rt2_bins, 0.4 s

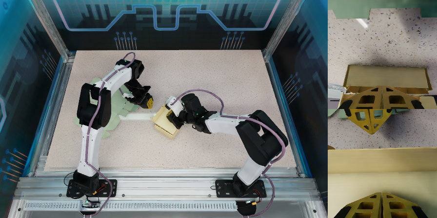R 314 -15 60, 42 64 -65, 83 -56 -1, 0. L 359 77 62, -28 -49 -83, 88 -48 -1, 0. Camera -167 7 946, 50 0 -86, 0 -100 0

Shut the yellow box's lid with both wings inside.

0 128 128 128 128 128 128 255 128 128 128 128 128 128 255
